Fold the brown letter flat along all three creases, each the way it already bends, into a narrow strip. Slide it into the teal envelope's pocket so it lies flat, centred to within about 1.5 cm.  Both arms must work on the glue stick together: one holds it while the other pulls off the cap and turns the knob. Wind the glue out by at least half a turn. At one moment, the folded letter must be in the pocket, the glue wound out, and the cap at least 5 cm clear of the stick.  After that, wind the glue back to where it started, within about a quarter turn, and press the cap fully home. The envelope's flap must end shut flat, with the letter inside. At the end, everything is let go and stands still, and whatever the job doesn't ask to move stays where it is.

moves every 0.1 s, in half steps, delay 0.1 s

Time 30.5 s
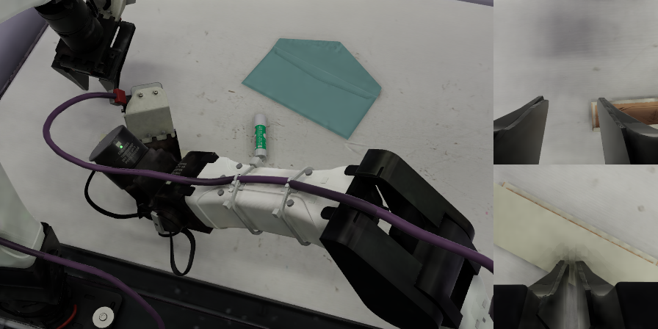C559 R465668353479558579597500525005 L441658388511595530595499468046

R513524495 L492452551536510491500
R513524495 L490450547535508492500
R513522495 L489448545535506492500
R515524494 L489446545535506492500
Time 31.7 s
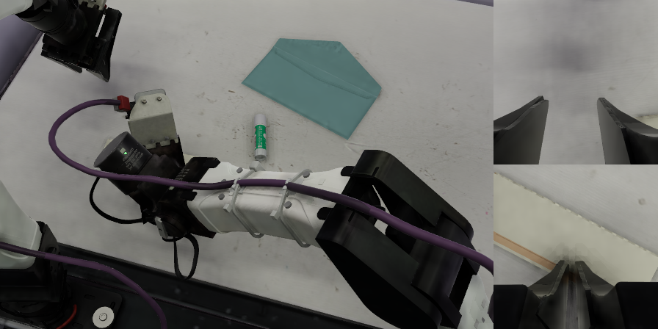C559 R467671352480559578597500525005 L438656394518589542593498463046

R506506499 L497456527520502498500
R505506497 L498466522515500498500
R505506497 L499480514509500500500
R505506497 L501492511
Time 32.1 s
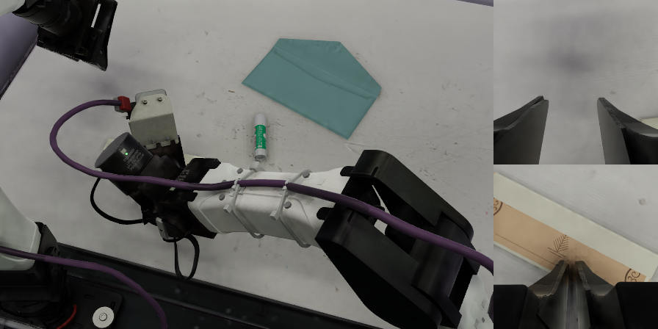C559 R466671352480559578597500525005 L438651396519585549593500463046

R505506497 L499496507
R505506497 L500496504
R505506497 L500498504
R505506497
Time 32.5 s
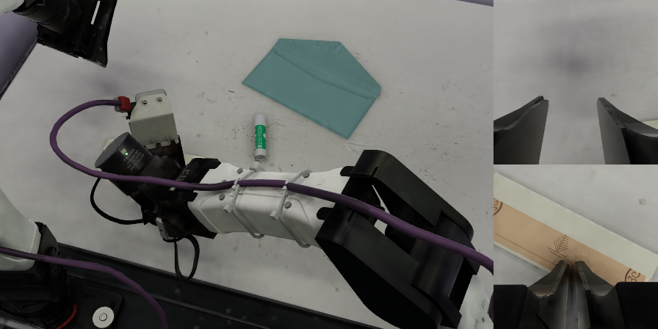C559 R466671352480559578597500525005 L438650397519584550593501463046

R505506497
R505506497
R505506497
R505506497
R505506497
R505506497
R505506497
R505506497
R505506497
R497478504504502503506
R491450512508504509506
R485424518514504517505
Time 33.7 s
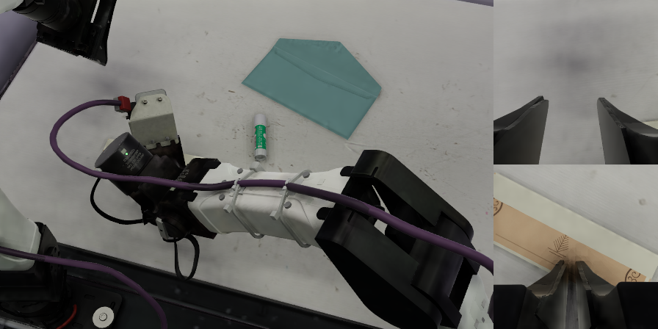C559 R466671352480559578597500525010 L438650397519584550593501463046

R479398523519506521500
R481402520515492519500
R484408516511476512500
R487414510507464508500
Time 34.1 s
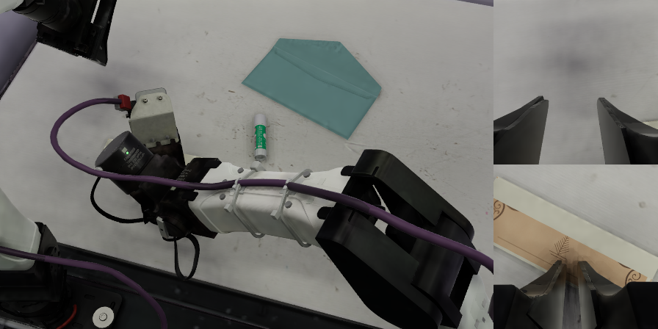C559 R467670353478558578596501527010 L438650397519584550593501463046

R484420504505454504500
R478428498502448503500
R475432493501444502500
R473434492501442502500
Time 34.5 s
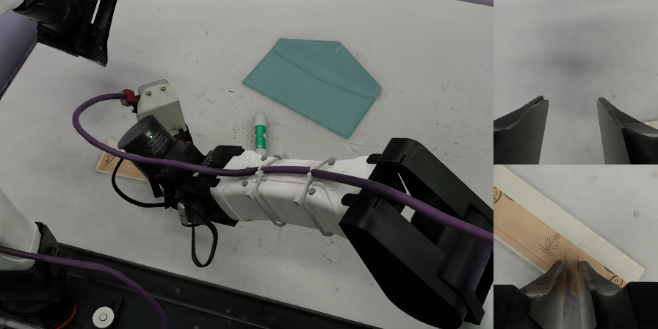C559 R469670353467563570589498545010 L438650397519585550593501463046

R473434492501440502500
R474436494501440502500
R476438495500440500500
R475440496501440497500
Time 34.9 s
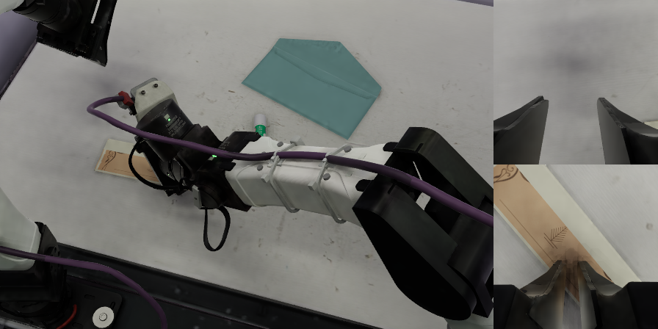C559 R470671352454569556576498565010 L438650397519585550593501463046

R469436499501438497500
R468438504500438496500
R467444507498438497500
R470464508496440493500
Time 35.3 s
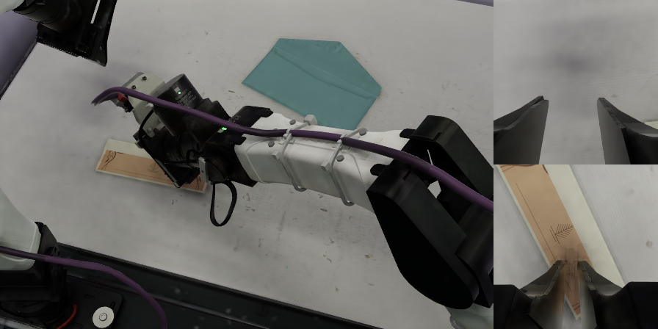C559 R468666354444571542558497581010 L438650397519585550593501463046

R478488501493440488500
R482498496490438487500
R483494494490438487500
R485486490493452492500
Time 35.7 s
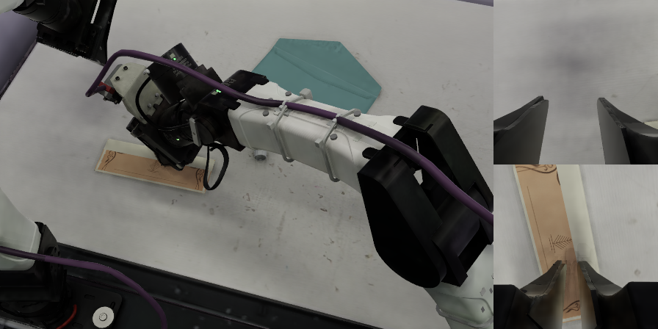C559 R467668357442577525536498593010 L438650397519585550593501463046

R488478486496466497500
R491476480498478501500
R485472485500486504500
R480468493502490508500
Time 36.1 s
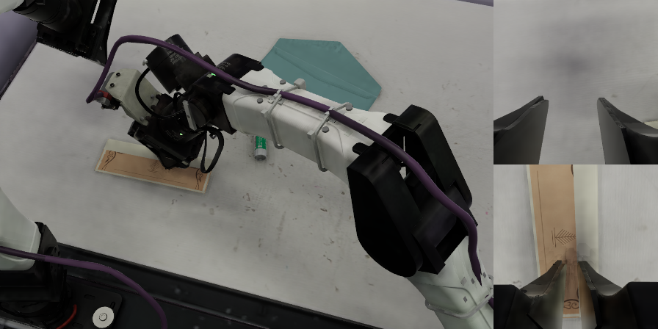C559 R468669356443581516526499597010 L438650397519585550593501463046

R477466497503492510500
R479468500503492510500
R485474502504496507500
R491484500
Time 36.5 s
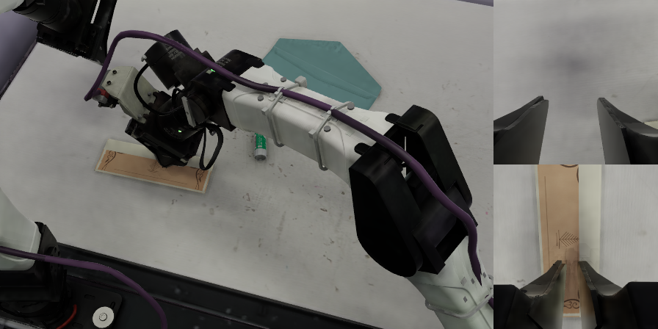C559 R466666356440579515523499597010 L438650397519585550593501463046

R495492498
R498494501
R498494501
R498494501
R498494501
R498494501
R500496500
hold
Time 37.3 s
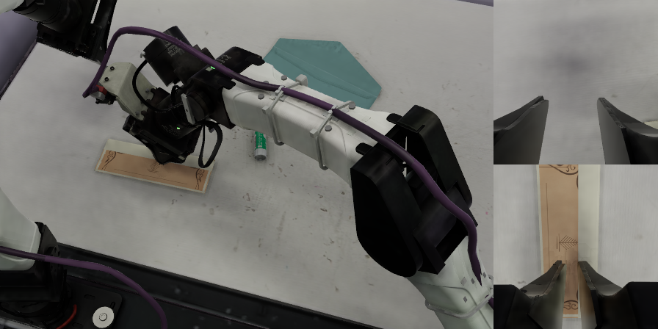C559 R466665356440578515523499597010 L438650397519585550593501463046

hold
R499504498500500500540
R499510498500500500540
R498516497500500500540
R496522497500500500540
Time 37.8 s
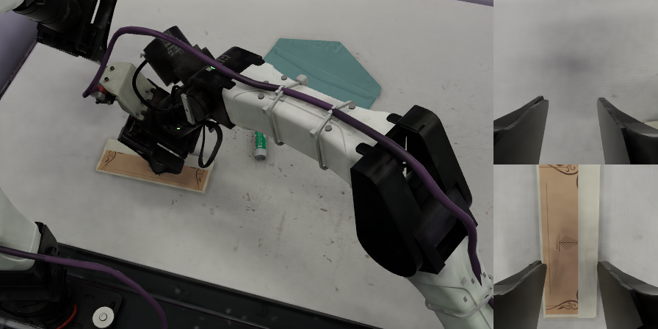C559 R466665356440578515523499597053 L438650397519585550593501463046

R496528497500500500538
R497536495500498500523
R498542492
R500544491
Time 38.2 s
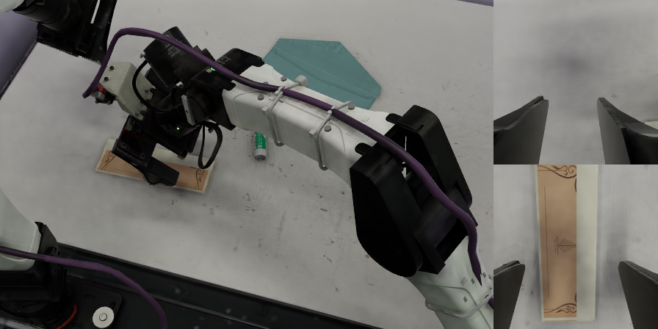C559 R465667356439578516523498597090 L438650397519585550593501463046

R499540494
R497540495
R499542494
R499544494
